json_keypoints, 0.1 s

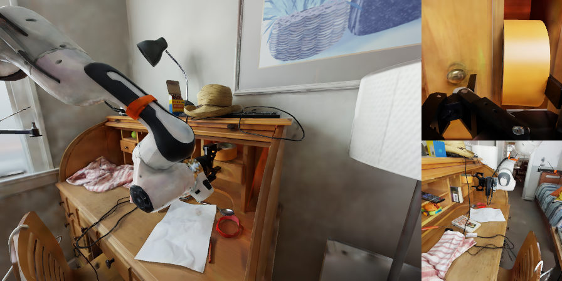R 768 -291 255, 100 10 -1, 1 -1 100, 78. Camera 318 -598 435, 77 61 -19, 62 -79 1
{"arm": {"points": [649.0, -303.2, 256.3, 767.8, -291.0, 205.8, 769.0, -291.7, 304.0]}}

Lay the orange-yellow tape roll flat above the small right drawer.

{"arm": {"points": [591.0, -301.9, 241.4, 710.2, -289.0, 187.4, 710.3, -288.7, 295.0]}}
